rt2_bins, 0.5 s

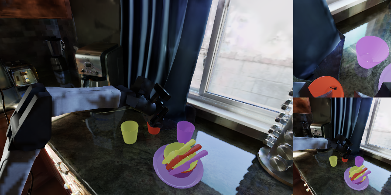R 564 -95 81, 72 -30 -62, -46 -88 -11, 43. Camera 131 -381 490, 68 56 -47, 64 -77 2

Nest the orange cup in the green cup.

0 128 128 131 128 128 128 255
